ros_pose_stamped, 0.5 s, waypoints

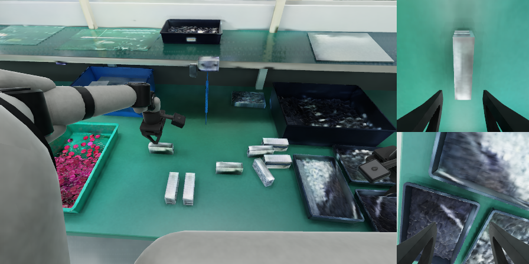R 338 -420 140, -1 0 -100, 97 25 -1, 55. L 555 221 83, -1 1 -100, -100 6 1, 43. Base. Camera 65 61 614, 70 1 -72, 1 -100 0
right_pose: {position: {x: 0.3382, y: -0.4195, z: 0.1396}, orientation: {x: -0.611, y: -0.792, z: 0.004, w: 0.004}}
right_gripper: {position: 0.0554}
left_pose: {position: {x: 0.5549, y: 0.2208, z: 0.0834}, orientation: {x: -0.684, y: 0.729, z: 0.005, w: 0.001}}
left_gripper: {position: 0.0431}
base: {forward: 0.0000, left: 0.0000, turn_left: 0.000}

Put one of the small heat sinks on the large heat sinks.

right_pose: {position: {x: 0.3381, y: -0.4196, z: 0.1395}, orientation: {x: -0.611, y: -0.791, z: 0.004, w: 0.004}}
right_gripper: {position: 0.0565}
left_pose: {position: {x: 0.5542, y: 0.2215, z: 0.0376}, orientation: {x: -0.681, y: 0.732, z: 0.012, w: 0.001}}
left_gripper: {position: 0.0434}
base: {forward: -0.0003, left: 0.0000, turn_left: 0.000}
